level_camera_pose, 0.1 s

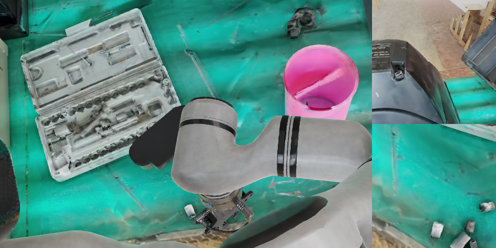R -45 837 202, 0 100 0, 77 0 64, 13. L -475 482 507, 4 57 82, 100 0 -6, 62. Camera 850, -12 91 39, 99 13 0
R489709300500600500577500564013 L381620377504557582600500494062

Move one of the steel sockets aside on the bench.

R489705301500600500577500564007
